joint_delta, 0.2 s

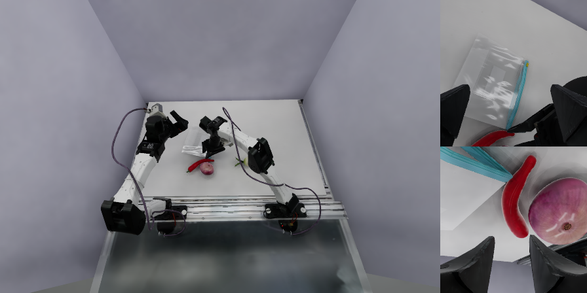R joints 46 139 131 -77 -11 111, 301 103 84, -9 19 -98, -90 -43 0, 38. L joints -9 67 58 -14 2 -34, 374 226 264, 91 -17 -39, 7 -85 53, 89. Camera -152 13 951, 50 1 -87, -1 -100 -2

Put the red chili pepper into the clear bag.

R507511512513490492499
